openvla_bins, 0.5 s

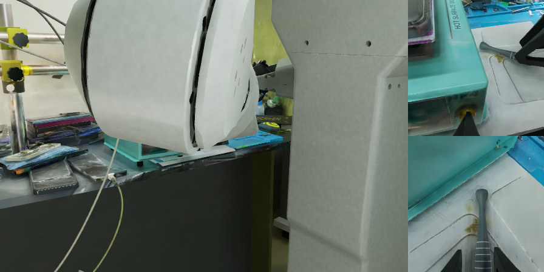R -7 -3 993, -70 68 22, 8 -24 97, 25. L -32 8 861, -36 20 91, 92 -10 38, 0. Camera 273, 0 -97 -25

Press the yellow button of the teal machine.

125 125 113 120 68 144 41 127 128 129 128 128 128 0
